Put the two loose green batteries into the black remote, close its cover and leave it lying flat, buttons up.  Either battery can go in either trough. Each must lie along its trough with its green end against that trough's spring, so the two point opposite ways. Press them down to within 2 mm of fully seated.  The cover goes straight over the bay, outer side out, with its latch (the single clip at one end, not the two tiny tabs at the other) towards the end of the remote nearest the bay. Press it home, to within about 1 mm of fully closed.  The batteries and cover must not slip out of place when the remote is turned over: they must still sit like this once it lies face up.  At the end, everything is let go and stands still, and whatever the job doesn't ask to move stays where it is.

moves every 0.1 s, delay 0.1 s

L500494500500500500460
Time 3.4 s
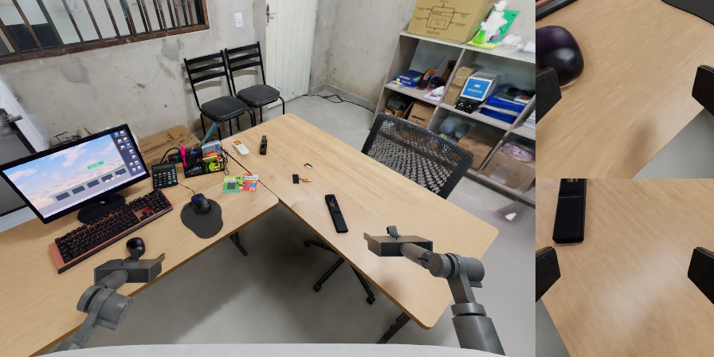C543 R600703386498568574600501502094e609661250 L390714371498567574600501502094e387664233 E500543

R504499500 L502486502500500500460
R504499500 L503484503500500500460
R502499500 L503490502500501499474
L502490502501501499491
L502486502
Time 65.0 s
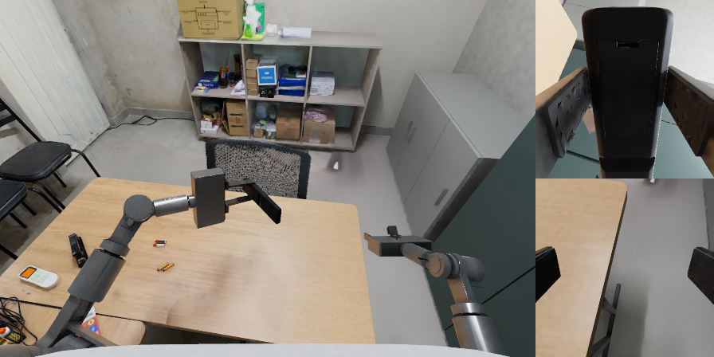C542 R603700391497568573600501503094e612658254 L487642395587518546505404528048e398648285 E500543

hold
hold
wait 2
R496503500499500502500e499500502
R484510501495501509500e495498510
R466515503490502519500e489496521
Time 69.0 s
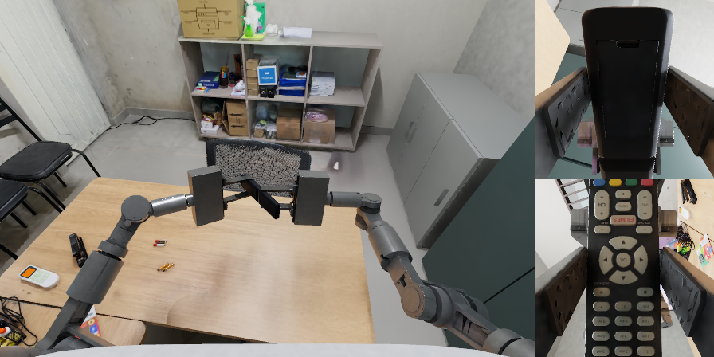C542 R495637380400496499496597475048e579632303 L487641396586516548504403526048e398648284 E500543

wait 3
L500499500499500500529
L500500500499500500529
L500500500501501500519
hold
hold
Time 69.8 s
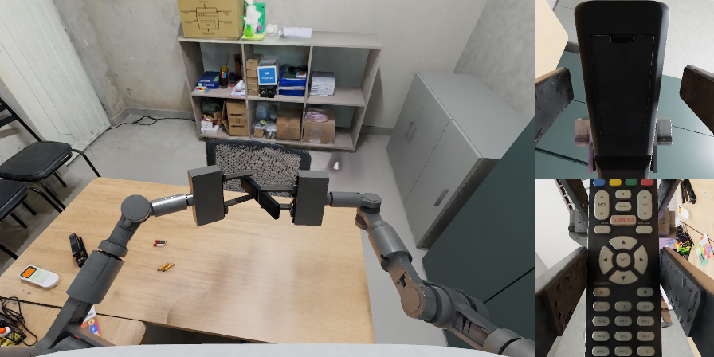C542 R495637379400496499497597475048e579632303 L487640395587515547503403526076e398648284 E500543

hold
hold
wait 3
L484498493e489504492
L457493477e469509479
L454493473e466508476
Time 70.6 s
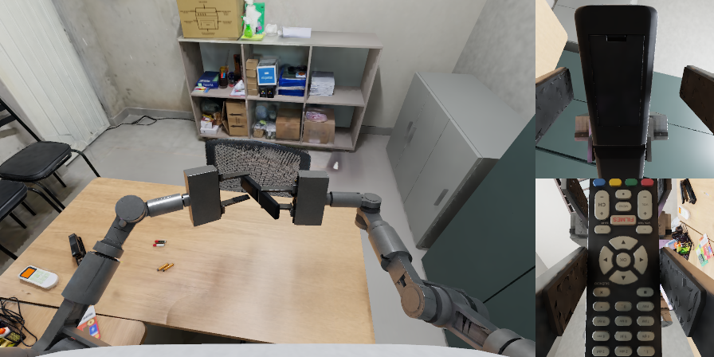C542 R495637379400496499497597475048e579632303 L482639393587515547502403526076e396649283 E500543

L478499487e483504488
L496501498
hold
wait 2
R501505500501500498490e501501499
R501521501506501493490e502503497
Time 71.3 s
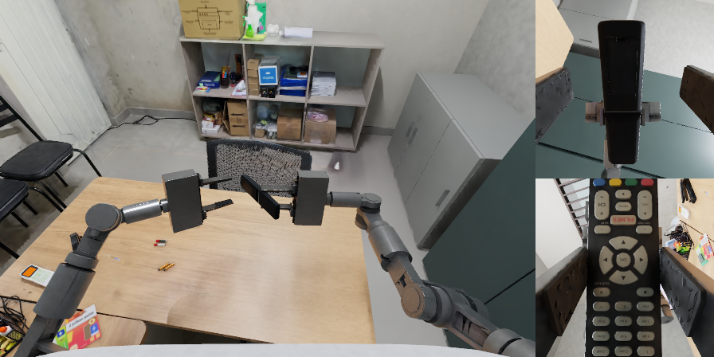C542 R495638379400497499497597475048e580632302 L472638388587515548503403526076e388651277 E500543

R503541503512503486490e503507493
R508559505516503480490e504510490
R515573506520502474490e506511489
R525580507524501470490e507514486
R536583509526498467490e507514484
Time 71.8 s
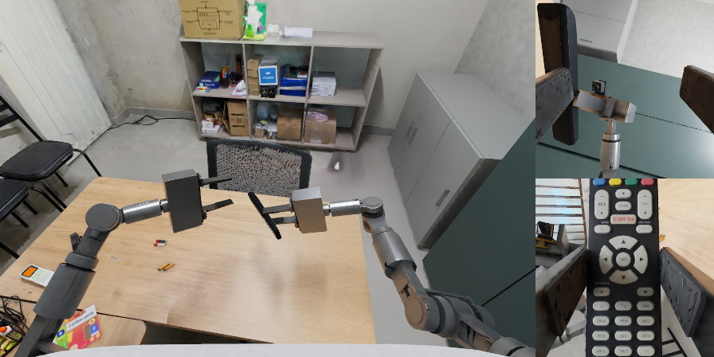C542 R500667382405531508532595505048e582636298 L472638388587515548503403526076e388651277 E500543

R546581510527495465490e508514484
R554572512527493464490e508514482
R558561513526491465490e507513482
R558549512524489467490e507512483
R554537511520489470490e507510485
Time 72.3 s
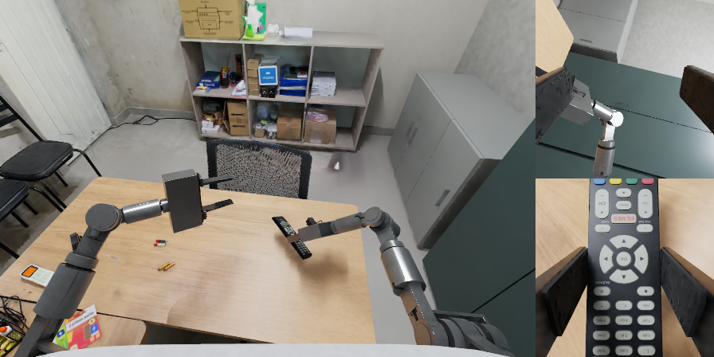C542 R527705389440575527575541552048e586644290 L472638388587515548503403526076e388651277 E500543

R545525510516490475490e506508488
R533515508511492482490e504506491
R520507505506496490490e502503495
R507502501502499496490e501502497
hold
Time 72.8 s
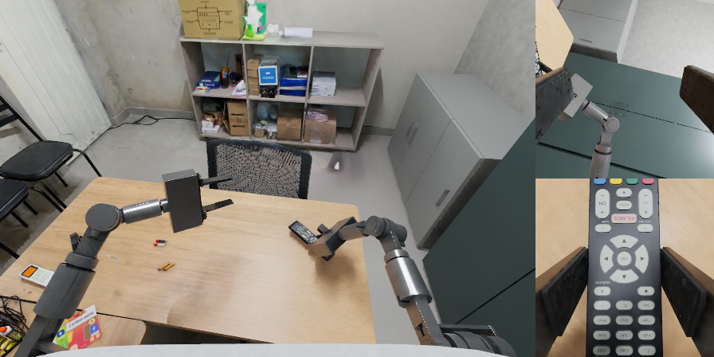C542 R545716393463584539573501568048e588647285 L472638388587515548503403526076e388651277 E500543

hold
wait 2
R500502501
R500505500
R500505500
R500505500
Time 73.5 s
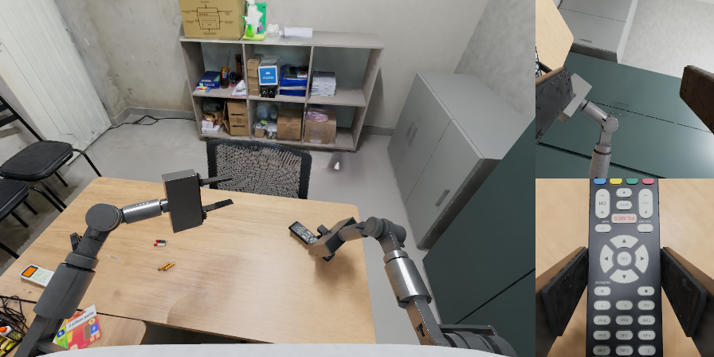C542 R545717393463584539573500568048e588647285 L472638388587515548503403526076e388651277 E500543

R500504500
R500503500
R500503500
R500503500
R500503501
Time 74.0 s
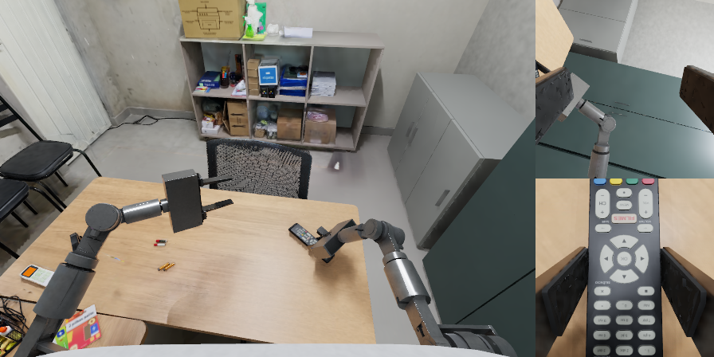C542 R545720393463585539573501568048e588647285 L472638388587515548503403526076e388651277 E500543

R500503501
R500503500
R500504500
R500503500
R500503500
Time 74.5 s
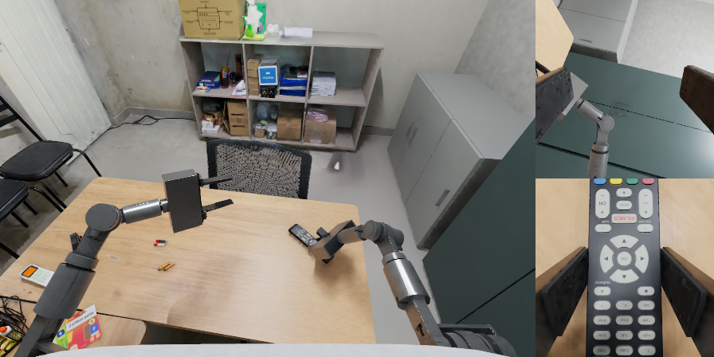C542 R545721393463584539573500568048e588647285 L472638388587515548503403526076e388651277 E500543

R500504500
R500503500
hold
hold
hold
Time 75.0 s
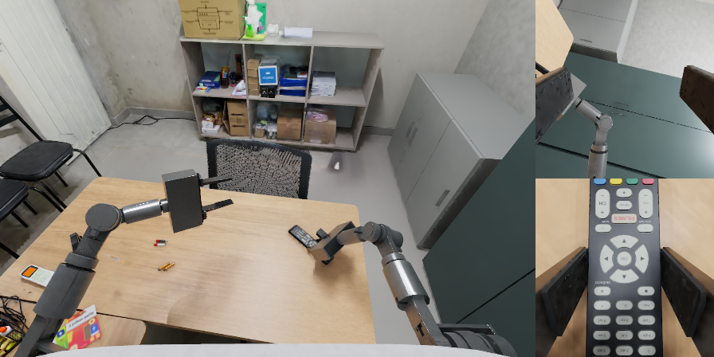C542 R545723393463585539573500568048e588647285 L472638388587515548503403526076e388651277 E500543

hold
R500500500500500501522
R500500500500500501522
R500500500500500500513
hold
hold
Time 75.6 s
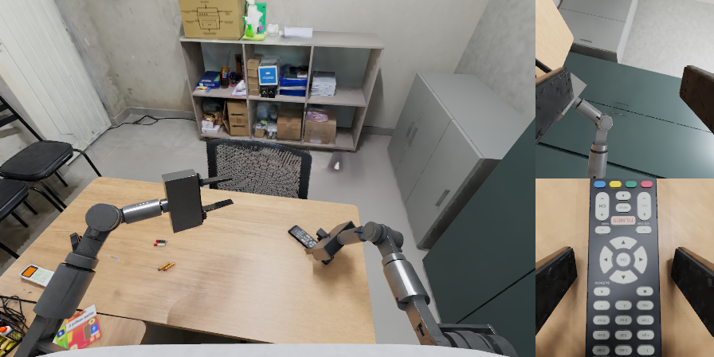C542 R545722393463584539573501568069e588647285 L472638388587515548503403526076e388651277 E500543

hold
R499494499
R498488498
R498489498
R499489499
R500488500
R500486501
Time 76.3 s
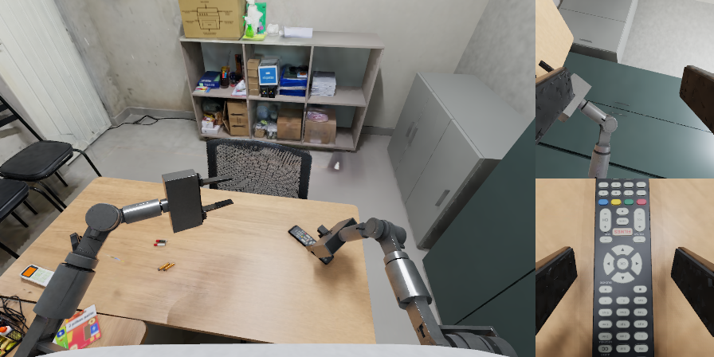C542 R545717393463584540574500568069e588647284 L472638388587515548503403526076e388651277 E500543

R500486500
R500492500
R500492500
R500488501
R500487501
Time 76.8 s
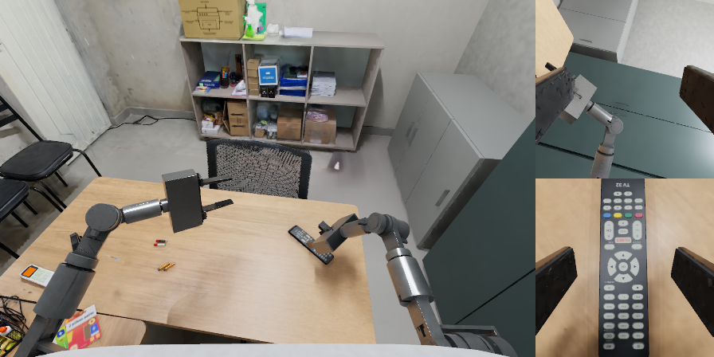C542 R546711393463584539574501568069e588647285 L472638388587515548503403526076e388651277 E500543

R500493501
hold
hold
hold
hold
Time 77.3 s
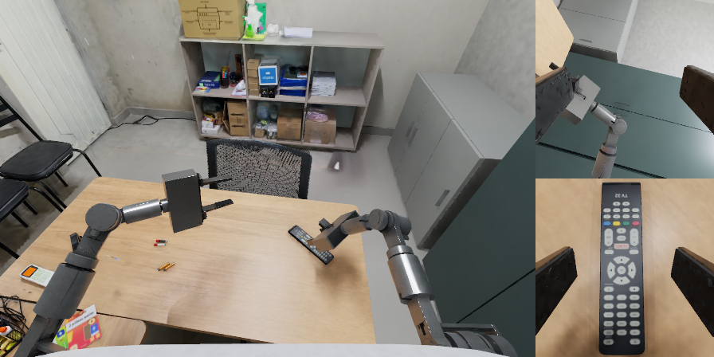C542 R546708394463584540574500568069e588647285 L472638388587515548503403526076e388651277 E500543

hold
hold
hold
hold
hold
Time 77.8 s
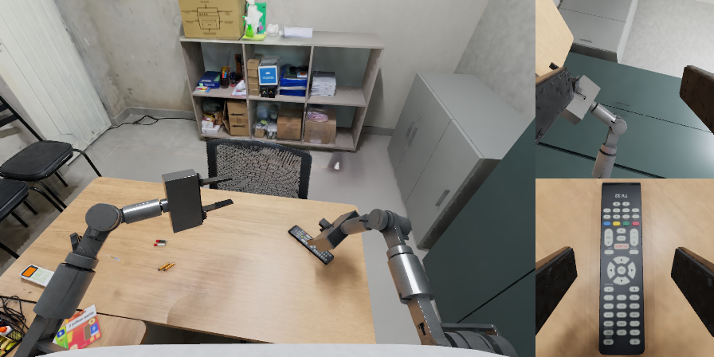C542 R546708394463584540574500568069e588647285 L472638388587515548503403526076e388651277 E500543

hold
hold
hold
hold
hold
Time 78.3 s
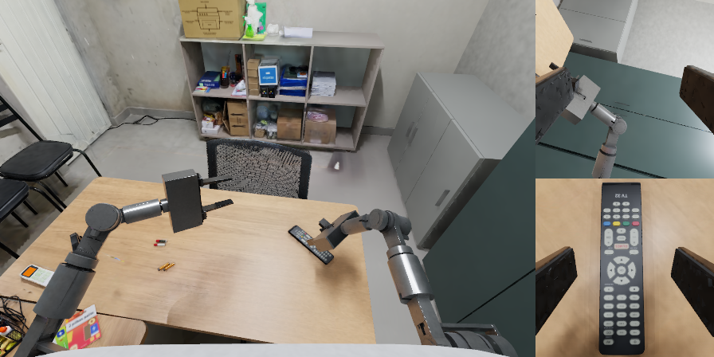C542 R546708394463584540574500568069e588647285 L472638388587515548503403526076e388651277 E500543

done
